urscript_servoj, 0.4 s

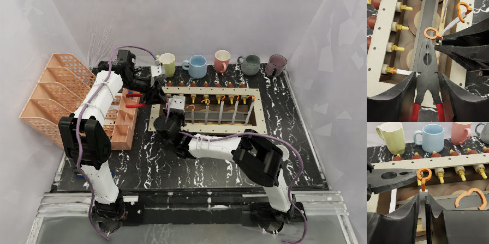R joints 61 121 80 28 72 13, 379 65 170, 98 -18 -6, -18 -98 -1, 9. L joints -7 111 104 -63 55 64, 397 129 209, 10 -84 -53, -99 -13 2, 31. Camera -94 31 847, 51 2 -86, 1 -100 -2
servoj([1.0670, 2.1089, 1.4033, 0.4881, 1.2595, 0.2197]) # right
rq_move(229) # right
servoj([-0.1195, 1.9352, 1.8191, -1.1062, 0.9664, 1.1167]) # left
rq_move(167) # left

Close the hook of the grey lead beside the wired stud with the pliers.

servoj([1.0672, 2.1060, 1.4020, 0.4797, 1.2614, 0.2202]) # right
rq_move(255) # right
servoj([-0.1235, 1.9273, 1.8193, -1.1143, 0.9945, 1.1098]) # left
rq_move(243) # left
